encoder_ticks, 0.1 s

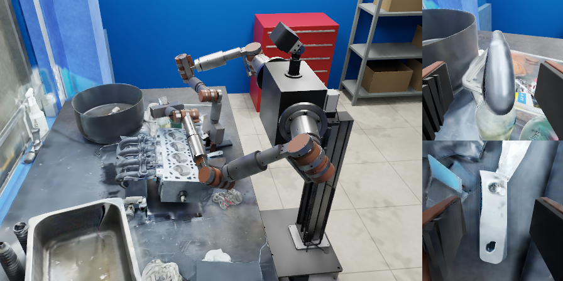R joints -18 74 9 -113 66 97 85, 280 -153 58, 14 6 -99, 35 -94 -1, 45. L joints -140 -104 150 -73 -33 35 -6, 505 -236 259, 24 -92 -31, -97 -26 1, 55. Camera 426 1314 1107, -8 -82 -56, -99 10 0
1840,2891,2146,768,2798,3152,3012,45,451,867,3754,1222,1674,2444,1977,55

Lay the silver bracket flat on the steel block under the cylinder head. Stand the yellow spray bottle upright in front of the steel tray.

1815,2892,2126,788,2767,3129,2999,44,429,823,3757,1314,1647,2404,2013,55
